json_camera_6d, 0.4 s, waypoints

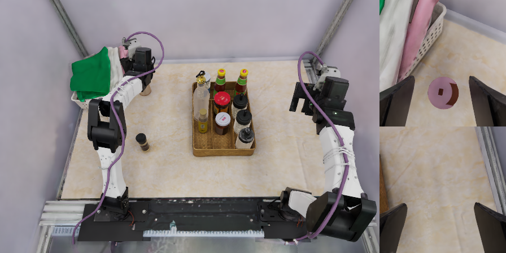R 421 -81 865, 19 -39 90, 98 16 -14, 87. L -236 -256 1087, -40 -47 79, 89 -40 21, 73. Camera 952, -4 -50 -87
{"right": {"position": [0.421, -0.081, 0.865], "rotation": [0.090, -0.905, -0.416, 0.977, 0.162, -0.140], "gripper": 0.087}, "left": {"position": [-0.236, -0.256, 1.087], "rotation": [-0.219, -0.785, -0.579, 0.891, -0.402, 0.209], "gripper": 0.073}}

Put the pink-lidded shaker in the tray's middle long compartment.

{"right": {"position": [0.421, -0.081, 0.865], "rotation": [0.091, -0.905, -0.415, 0.977, 0.162, -0.140], "gripper": 0.088}, "left": {"position": [-0.234, -0.249, 1.110], "rotation": [-0.227, -0.773, -0.592, 0.890, -0.411, 0.195], "gripper": 0.073}}
